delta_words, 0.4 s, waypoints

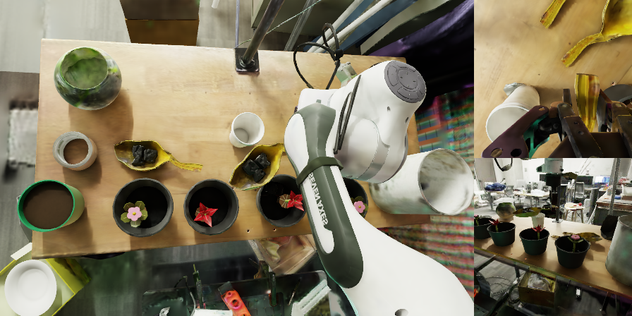R 305 664 172, 0 100 0, 56 0 -83, 27. Camera 842, 20 97 16, 98 -21 0

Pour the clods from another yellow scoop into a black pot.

R left 1 up 1 tipaway 0 close 26
